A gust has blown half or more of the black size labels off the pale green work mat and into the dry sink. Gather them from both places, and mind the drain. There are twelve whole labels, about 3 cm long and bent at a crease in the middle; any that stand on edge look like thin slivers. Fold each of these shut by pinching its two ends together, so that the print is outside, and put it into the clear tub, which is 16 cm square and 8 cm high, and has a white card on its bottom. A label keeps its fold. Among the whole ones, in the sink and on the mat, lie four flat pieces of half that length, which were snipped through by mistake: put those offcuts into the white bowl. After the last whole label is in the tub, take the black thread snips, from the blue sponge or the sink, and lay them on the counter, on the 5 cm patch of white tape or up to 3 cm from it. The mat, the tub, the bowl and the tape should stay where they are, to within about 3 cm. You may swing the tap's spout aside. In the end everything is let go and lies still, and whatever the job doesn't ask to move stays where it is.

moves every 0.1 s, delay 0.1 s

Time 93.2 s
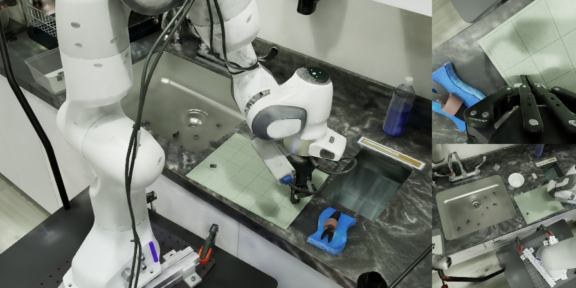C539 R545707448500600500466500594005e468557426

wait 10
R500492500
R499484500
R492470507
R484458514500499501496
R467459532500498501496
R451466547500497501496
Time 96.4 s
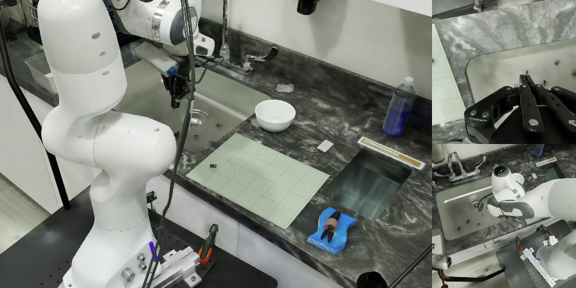C539 R464687525487599495435495576005e450556431

R437496572497493506496
R437496573497493506496
R437497573498493506496
R436497573498493507496
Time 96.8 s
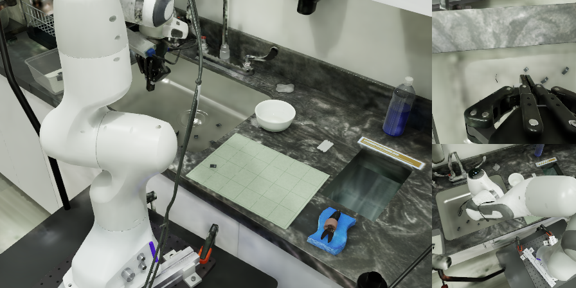C539 R447685541484599494429493570005e449558443

R436497573498493507496
R436497574497493507496
R436497575497494506496
R437498576497494505496
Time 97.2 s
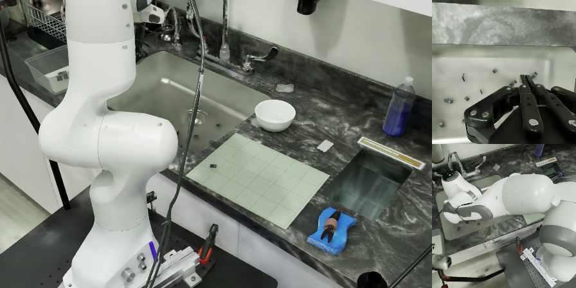C539 R427682560479598492423489563005e448565458

R437499576498494505496
R439499576498494504496
R434501565498495503496
R429502555498495502496
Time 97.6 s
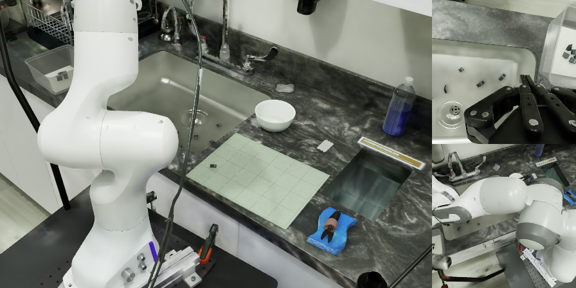C539 R406680578474596490419484557005e445576473

R425512541499496501496
R423520531
R437535523
R451546519
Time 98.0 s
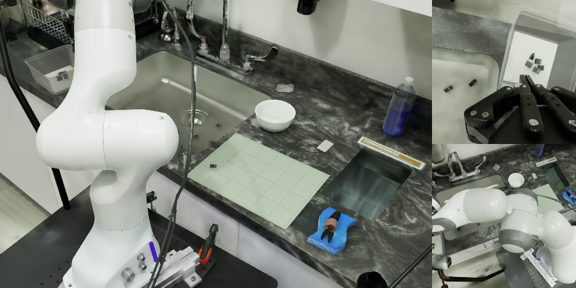C539 R382682588471595489417481553005e437589484

R470550517
R483549517
R493539518
R497529516
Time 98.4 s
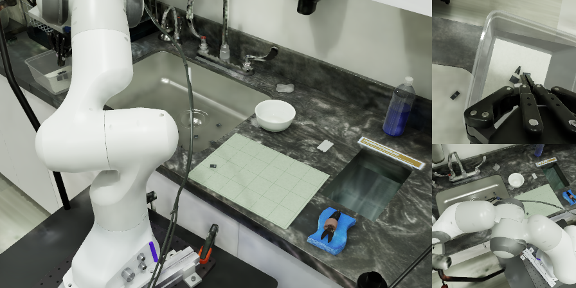C539 R369695589472595486416483552005e431599489

R501517515
R503509513
R505504512
R506503510
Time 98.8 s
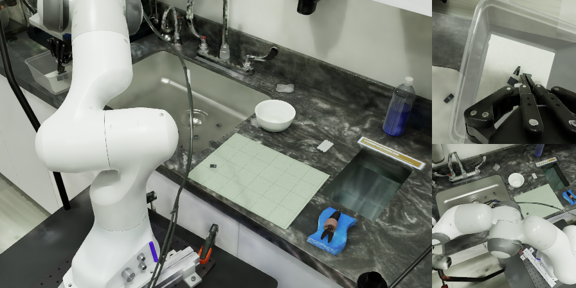C539 R367699590471595486417482552005e430604491

R506504509
R506505508
R505505507
R503504505
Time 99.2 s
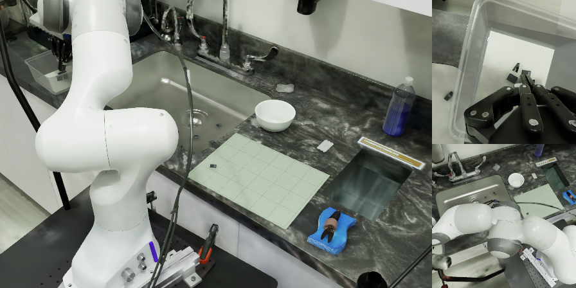C539 R368700592472595488417483553005e430605492

R502503503
R501501501
hold
hold
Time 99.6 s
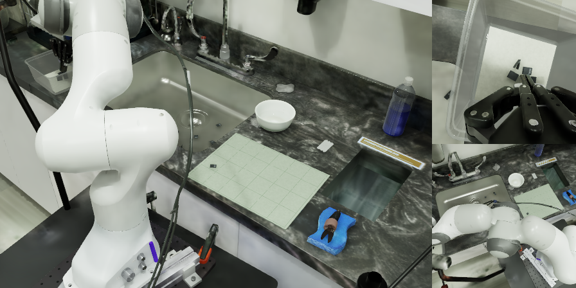C539 R369701593473595488417483554005e430606492

hold
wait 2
R501499499500499500514
R501499499500499500514
R503493499500499500512
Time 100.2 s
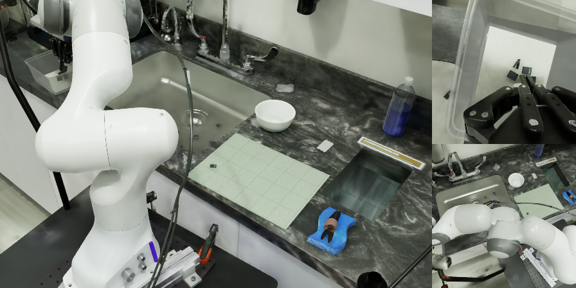C539 R369701593473595488417483554011e429606492

R505488499
R511476498
R516465496
R529453492499497500500
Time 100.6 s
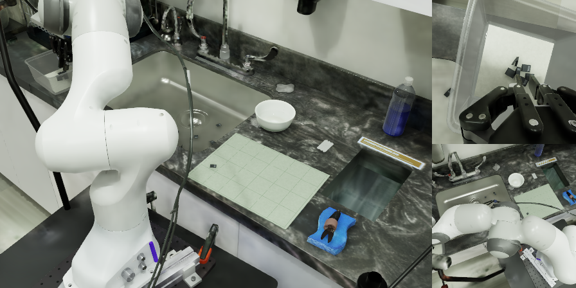C539 R369698594473596489417482554019e430605492

R541446489499496500500
R562453484501489498536
R579463479503482497536
R592480474504475495532
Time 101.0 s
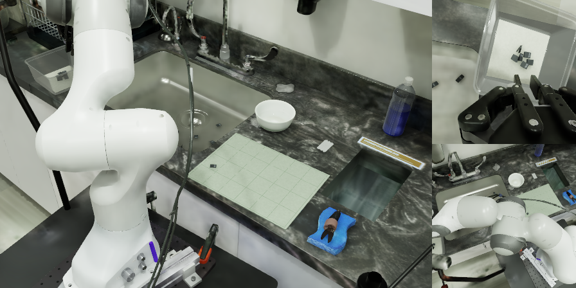C539 R380684596474596491415482550027e434598489

R597492471505470493523
R588516469505465492513
R575534470506462491500
R549560473506463492500
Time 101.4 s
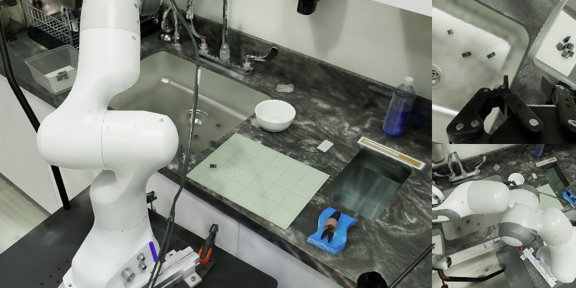C539 R411684592486599492403488521055e444589485

R528578476505464492500
R514589479504469494500
R508594484503473495500
R502594489502481497500
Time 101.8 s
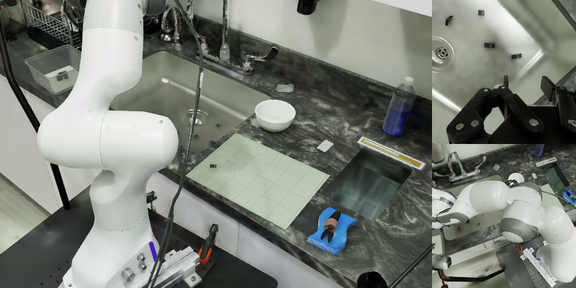C539 R419704588496600493400495493055e446590485

R498592494501487499500
R490580498501492500500
R485569501501495501500
R484549504501496501500
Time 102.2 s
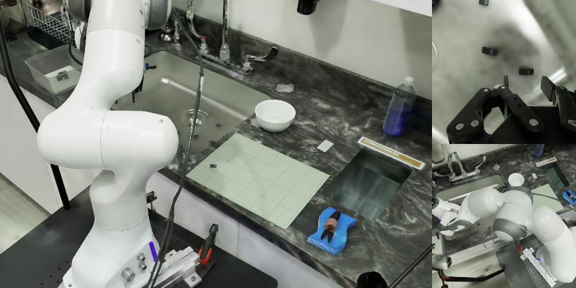C539 R419731584499600493402497482055e445600491

R485533507501497501500
R490517508
R494507508
R497502507
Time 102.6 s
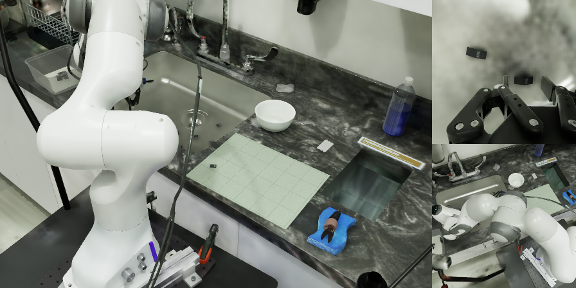C539 R415741584498600493402497480055e443608495

R498501505
R499502502
R499503500
R499503499
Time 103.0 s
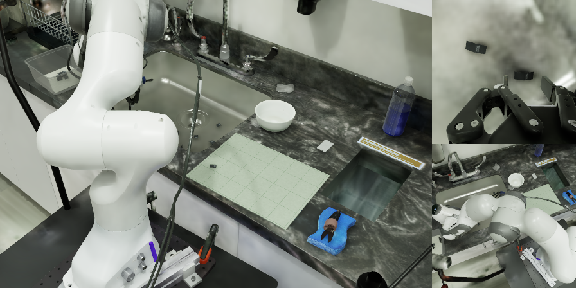C539 R415741586498600494402497480055e443609495

R499502499
hold
hold
hold
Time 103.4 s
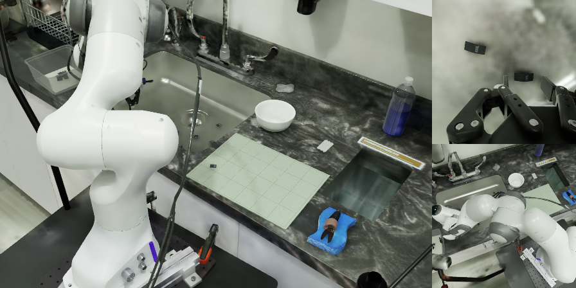C539 R414742586498600494402497480055e443609495

hold
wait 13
R500500499500494500500
R499501499501488500500
R499502499501483499500
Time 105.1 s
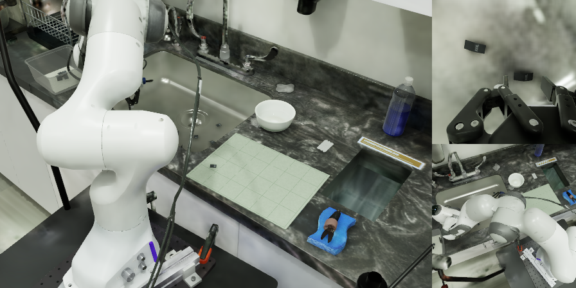C539 R414742586498600494403497477055e443609495

R500503499501481499500
R501506497500486500500
R502509496500491500500
R503510495500496500500
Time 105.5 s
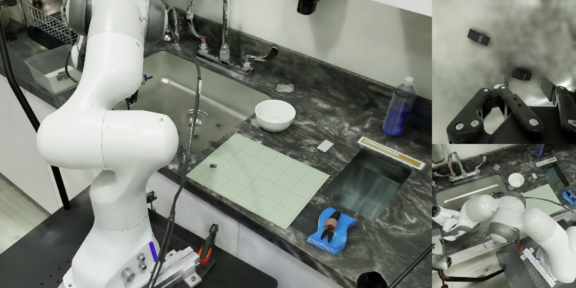C539 R413742586500600495408498462055e443609495

R503512495
R503512496
R503510497
R503511498
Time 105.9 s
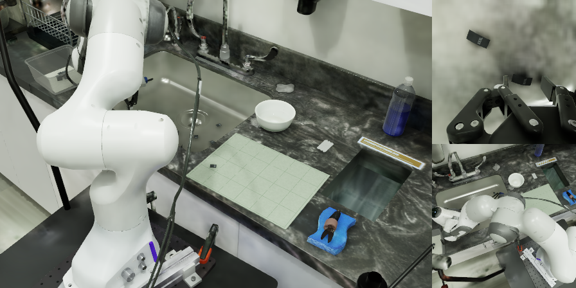C539 R413744585500600494408498460055e443610496

R503511498
R503509499
R503511499
R503514499
R503514499
R503517499
R500500500500500500500
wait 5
R502498500
R501497500
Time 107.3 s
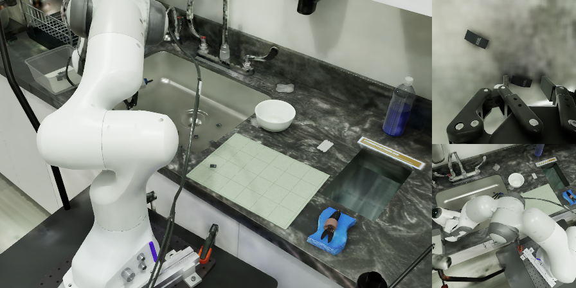C539 R413745585500600494409498459055e443611496

R501497500
R501497500
R501497500
R501497500
R501497499
R501497499
R500498499
R500498499
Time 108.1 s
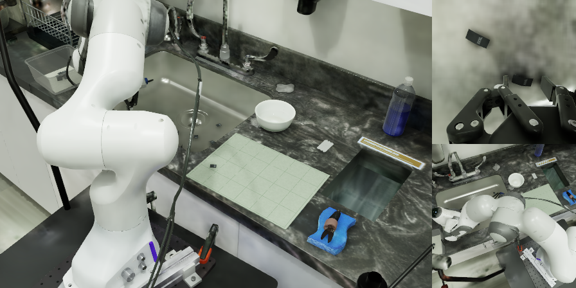C539 R413745585500600494409498459055e443611496

R500499498
hold
hold
hold
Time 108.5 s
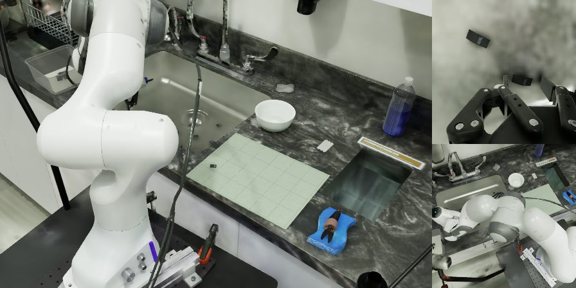C539 R413744585500600494409498459055e443611496

hold
R500500499500500500460
R500500499500500500460
R500500499500500500460
R500500499500500500460
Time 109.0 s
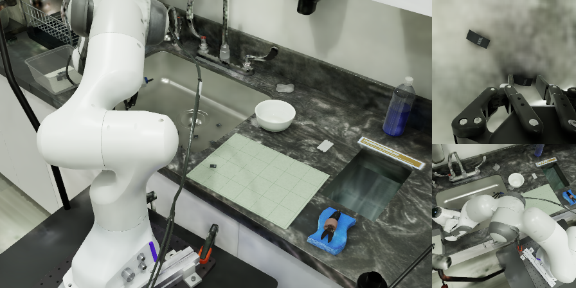C539 R414744585500600494409498459036e443611496

R500500499500500500470
R500500499500500500481
R500500499500500500491
R500500499500500500495
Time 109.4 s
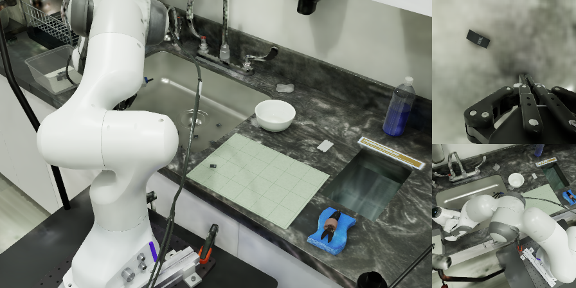C539 R413744585500600494409498459005e443610496

R500500499500500500495
R503493499500500500495
R505485499
R510466500
R514449500
R514427500500501500495
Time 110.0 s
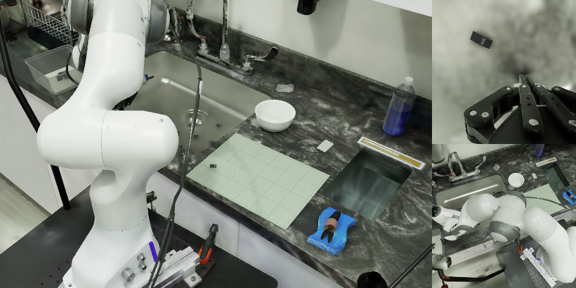C539 R415740585500600494409498460005e444607494

R513413498500502501495
R505404499499510503495
R496402499498519505495
R488403501496530508495
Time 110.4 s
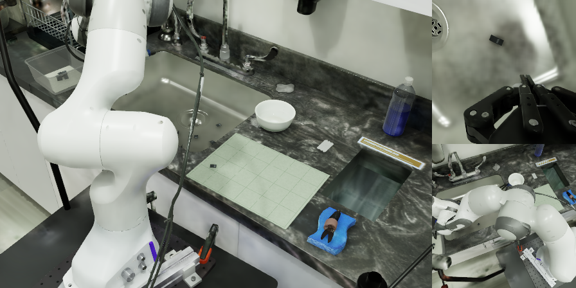C539 R419712587500600494406498467005e447593487

R483406503495537509495
R466420508493543510495
R450434513492548511495
R427460516491548511495
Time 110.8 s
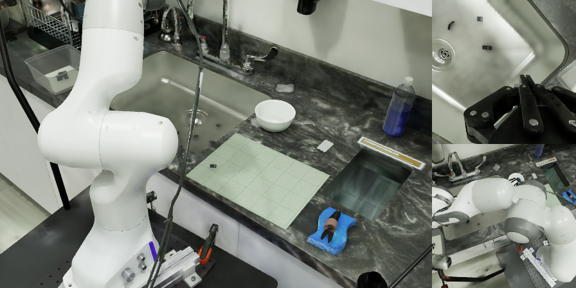C539 R415688587492599491400493502005e446584481

R409482518490546510495
R401504519489541509495
R399520522489537509495
R414538523492527507495
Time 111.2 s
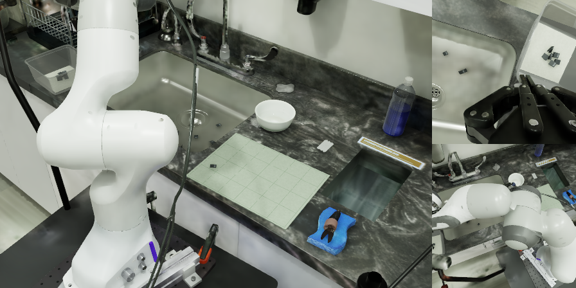C539 R392679587481598489412488546005e440587483

R431550523494518506495
R451553522497511505495
R464551523499506505495
R474539522501504504495
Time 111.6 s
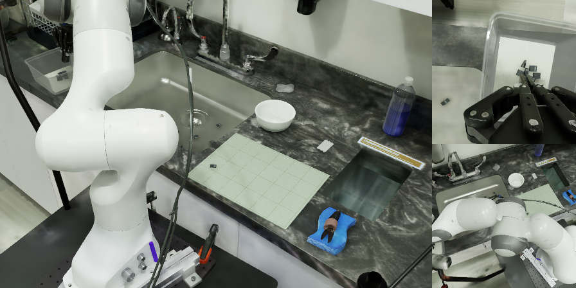C539 R373691589477596486422490562005e432598489

R480529520502503504495
R484516518502502504495
R487508516502501503495
R489504515502501503495
